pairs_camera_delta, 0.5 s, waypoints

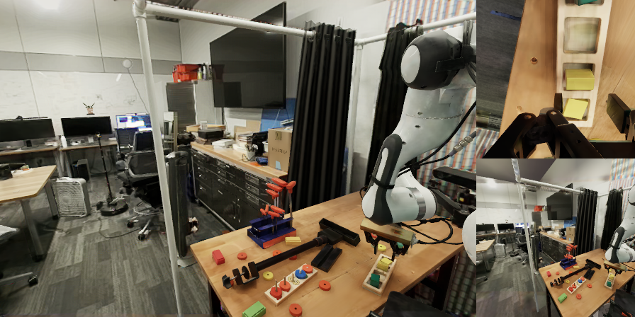R 522 343 827, 13 93 33, -71 -15 69, 46. Camera 606, -2 -97 -24

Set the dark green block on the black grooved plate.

position x=+35 y=-45 z=+44 rotation rx=-2.5 ry=+36.2 rz=+3.2 grip=+13
